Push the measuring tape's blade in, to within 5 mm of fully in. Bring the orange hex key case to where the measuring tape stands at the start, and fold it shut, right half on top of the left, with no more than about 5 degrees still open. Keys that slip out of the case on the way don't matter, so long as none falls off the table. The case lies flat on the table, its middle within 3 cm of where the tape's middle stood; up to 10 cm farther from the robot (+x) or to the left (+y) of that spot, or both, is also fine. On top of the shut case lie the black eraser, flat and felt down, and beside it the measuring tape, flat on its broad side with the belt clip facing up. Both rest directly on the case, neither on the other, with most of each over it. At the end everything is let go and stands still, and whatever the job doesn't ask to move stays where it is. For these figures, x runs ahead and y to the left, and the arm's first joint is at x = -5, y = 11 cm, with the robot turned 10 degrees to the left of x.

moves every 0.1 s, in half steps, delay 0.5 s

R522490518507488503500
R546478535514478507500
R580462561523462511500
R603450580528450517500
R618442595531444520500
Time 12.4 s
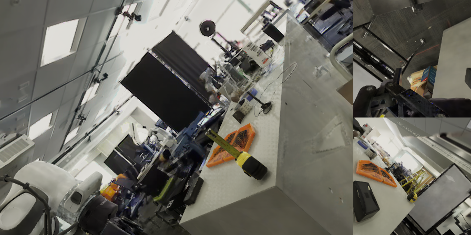C504 R431551357525595480465528589088e325489289

R626440604532440524500
R630440609532438524500
R634440613534438524500
R636438612533436522500
R638436612533436520500
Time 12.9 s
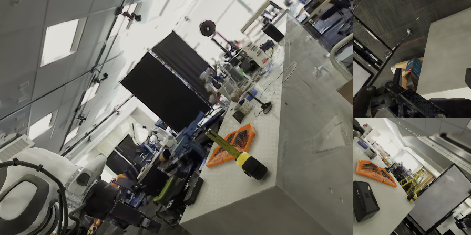C504 R441546364525597495449518584088e332484290

R635438606530440518500
R625442598528442517500
R603450580521452514500
R584456566517460511500
R554468544509474506500
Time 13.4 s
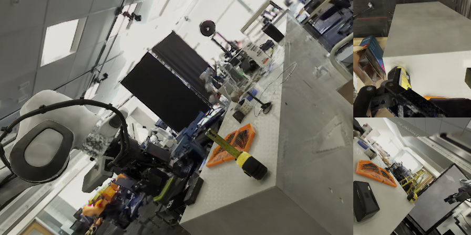C504 R462536381508597523420492560088e358471296

R531476528505482503500
R513482514502490502500
R502484508502492502500
R498484502502494502500
R496486501
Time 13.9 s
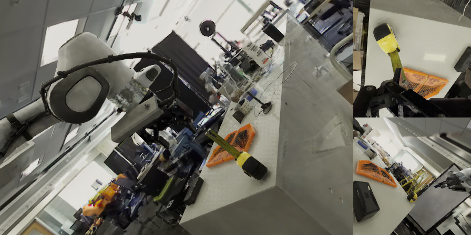C504 R482528396490591539408477531088e381467312

R498490500
R500496502
hold
hold
hold
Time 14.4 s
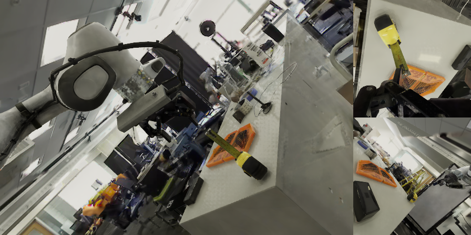C504 R484526398489591539407477528088e385467316

hold
hold
hold
hold
R510504508489492494460
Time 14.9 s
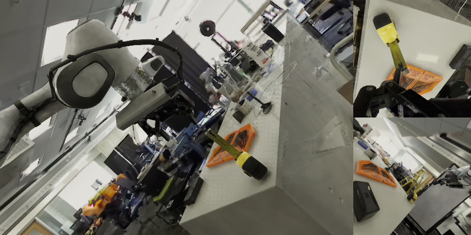C504 R484526398488591540407476526088e385467316

R520510518477482489460
R532516526468472484460
R542522532461468480460
R546524535457466479460
R550522534457466479460
R550522532459468478460
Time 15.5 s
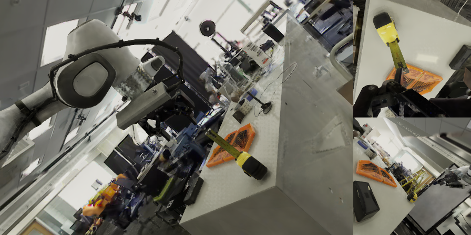C504 R484526399488592538406478524075e387467319

R551524528459470478464
R541532520468478484473
R531540512477484489483
R523546503486492493493
R518548496492496493500
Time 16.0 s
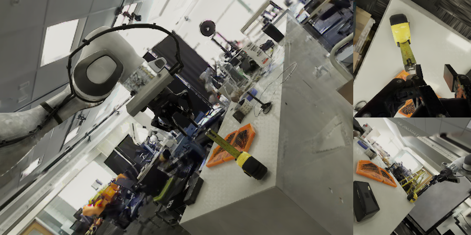C504 R489529404492598516401491509031e393469329

R516558499496498493500
R516570499498498492500
R512584499499498494500
R510592500499498494500
R508596500499498494500
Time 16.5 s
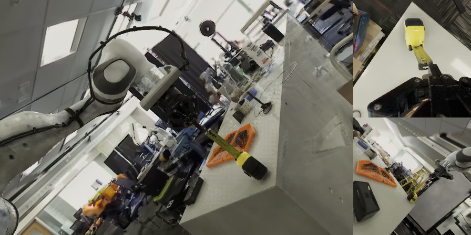C504 R494536408497600501400497498000e398473338

R508596500501498494500
R506590501501498494500
R506584501
R504562499
R504546499
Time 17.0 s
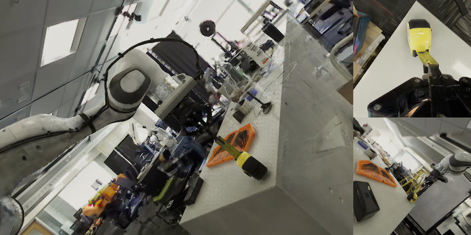C504 R495549409497600499400497498000e399474340

R502530500
R502524500
R502522500
R502524500
R504526499
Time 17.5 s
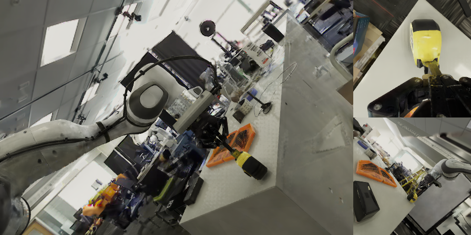C504 R496564409498600498400498497000e400475343

R504528501
R504528501
R502528502
R502520502
R502520502
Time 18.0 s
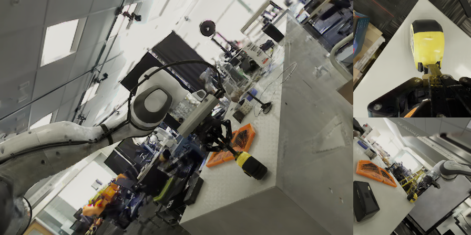C504 R496567409499600498400499497000e401475343

R502502498503500497540
R501484494503500497540
R501480484503500497540
R501480475503500497540
R498480472503498497540
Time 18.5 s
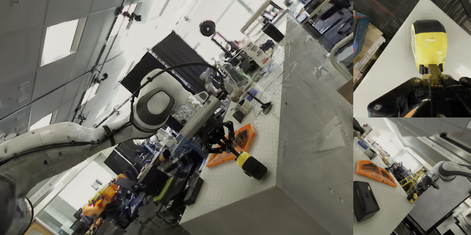C504 R497569409499600498400499497000e401476344

R495484475502498500540
R491488475502498500533
R488492474502498500524
R488492472500498500514
R487492468500498500505
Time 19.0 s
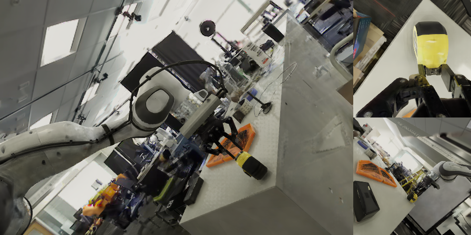C504 R498567408500600499400500498034e401475343

R486492472
R487492476
R486494481
R486496483
R486496484
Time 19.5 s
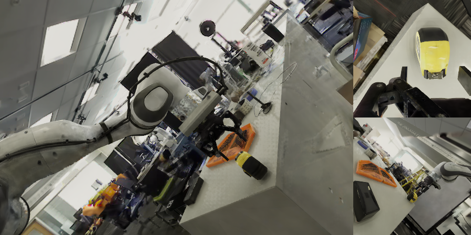C504 R499566406500600499400500498072e401475341

R486496484
R489496486
R492496491
R495498497
hold
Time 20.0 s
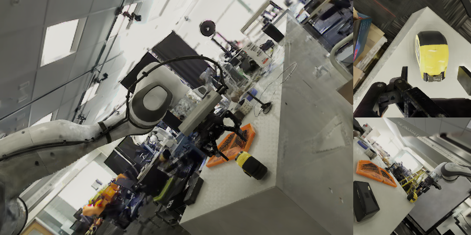C504 R499565404499600499400499498071e400474340

R503502503
R507504505
R507504505
R509504504
R507502503
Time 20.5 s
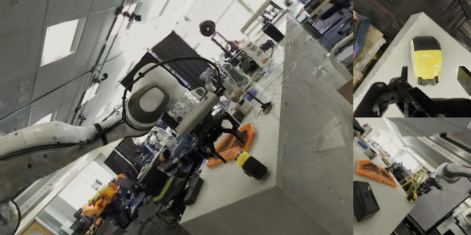C504 R497564402499600499400499496071e399473338

R505502503
R505502503
R504502501
R502504502
R504522501500504500500
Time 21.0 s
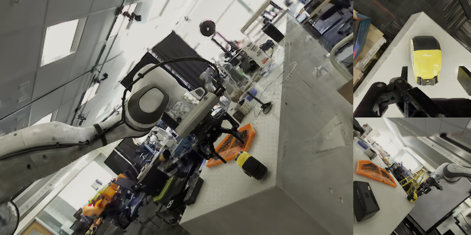C504 R497564402500600499400500496071e399473338

R504542501
R502554500
R500560500500506500500
R498550502
R497538503
R497522503
R495508503
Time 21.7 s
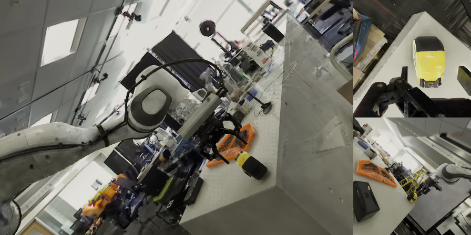C504 R498568402500600499400500497071e400473339

R495500503502502502460
R495498503502502502460
R495498503502502502460
R495498503502502502460
R497498503502502502460
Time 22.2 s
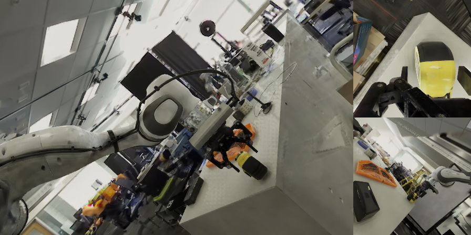C504 R498576402501600498400501498071e401474340

R497498503502502502460
R497498503502502502460
R497498503502502502460
R497498503
R495498503
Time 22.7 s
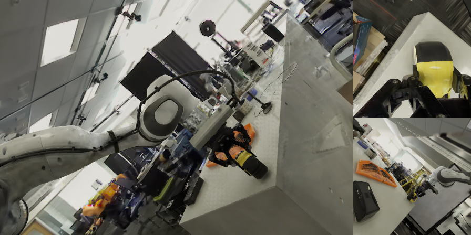C504 R498576402501600498400501498044e401474341

R495498503
R495498503
R486474513500502500490
R479450525500506500490
R465450546500510500490
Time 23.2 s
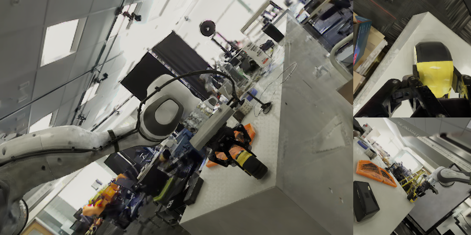C504 R498576402500600499400500499044e401474340

R454454561500514500490
R447464570498516500490
R458476554496512501490
R460480553496514501490
R463482555496514499490
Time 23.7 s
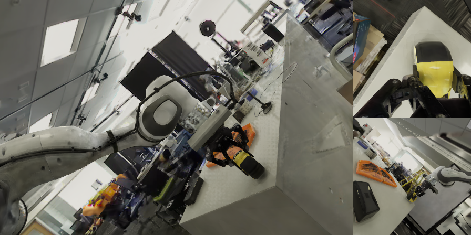C504 R496575405500600500400500501044e401474340

R460482564496518499490
R470482551496514499490
R469482556494514499490
R470484560494514499490
R466486569494516499490
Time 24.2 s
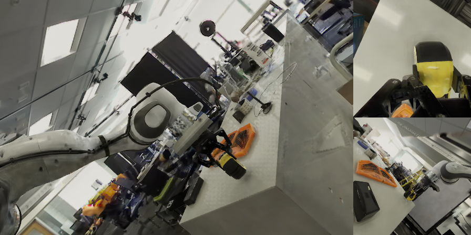C504 R486572417500600502401499510044e398474341

R476490558493512497490
R474492561493514497490
R473492563493516497490
R468490570493518497490
R478488558493512497490
